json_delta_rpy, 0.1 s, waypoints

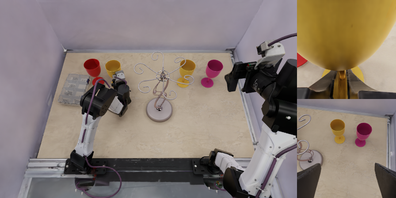R 226 -308 449, 91 15 -37, 16 -99 0, 88. L 492 196 36, 92 38 -7, 38 -92 0, 9. Camera -165 5 968, 49 0 -87, 0 -100 0

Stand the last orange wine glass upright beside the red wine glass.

{"right": {"position": {"x": 2.0, "y": -0.7, "z": -2.3}, "rotation": {"roll": 0.2, "pitch": 0.9, "yaw": -0.3}, "grip": 1.00}, "left": {"position": {"x": -4.6, "y": 1.5, "z": -2.9}, "rotation": {"roll": 0.9, "pitch": 0.3, "yaw": 0.7}, "grip": 0.00}}
